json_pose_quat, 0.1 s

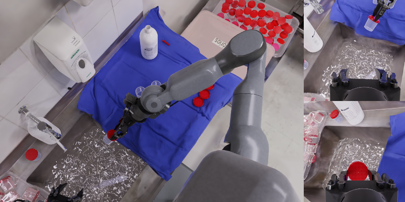R 435 -81 392, 31 55 -78, 36 -82 -44, 51. L 405 171 463, 19 -50 -85, -94 -34 0, 68. Camera 148 26 1498, 21 -28 -94, -80 -60 0
{"right": {"position": [0.435, -0.081, 0.392], "rotation": [0.266, -0.933, -0.134, -0.202], "gripper": 0.051}, "left": {"position": [0.405, 0.171, 0.463], "rotation": [0.157, 0.787, -0.552, 0.228], "gripper": 0.068}}

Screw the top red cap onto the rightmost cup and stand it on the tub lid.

{"right": {"position": [0.463, -0.122, 0.395], "rotation": [0.314, -0.917, -0.079, -0.233], "gripper": 0.010}, "left": {"rotation": [0.157, 0.786, -0.552, 0.229]}}
